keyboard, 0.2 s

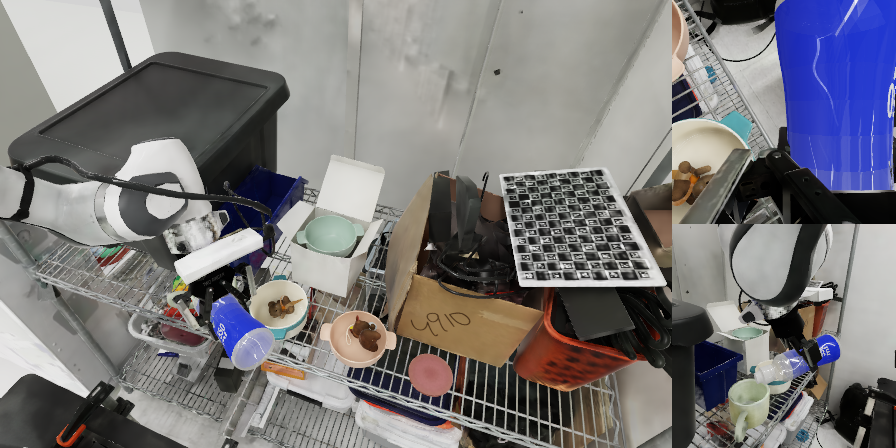R -178 660 398, 28 87 -41, -76 -6 -64, 63. Camera 800, 1 70 71, 100 -2 0

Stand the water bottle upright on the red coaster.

> x40
